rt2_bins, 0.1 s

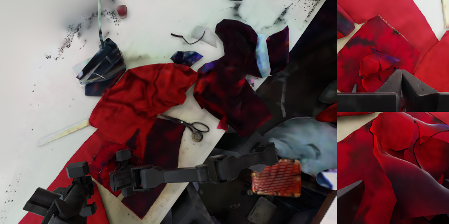R 422 263 29, 45 45 -77, 79 -61 11, 86. L 477 319 163, 32 -14 -94, 70 -63 33, 0. Camera 354 12 836, 10 -11 -99, -74 -67 0

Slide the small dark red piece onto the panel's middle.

0 128 128 128 128 128 128 1 129 126 125 128 128 128 255
